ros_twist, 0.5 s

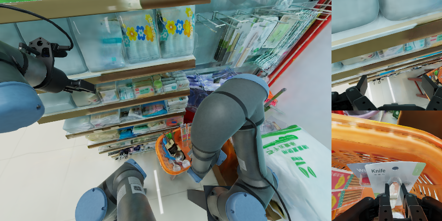R 339 -261 698, 13 -29 -95, -82 -57 6, 19. L 380 347 1271, 48 0 -88, -1 -100 -1, 88. Camera 70 7 1602, 56 2 -83, 3 -100 -1

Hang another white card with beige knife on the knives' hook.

right_twist: {linear: {x: 0.001, y: -0.001, z: 0.017}, angular: {x: 0.00, y: 0.00, z: 0.00}}
right_gripper: {position: 0.000}
left_twist: {linear: {x: 0.000, y: 0.000, z: 0.000}, angular: {x: 0.00, y: 0.00, z: 0.00}}
left_gripper: {position: 0.088}
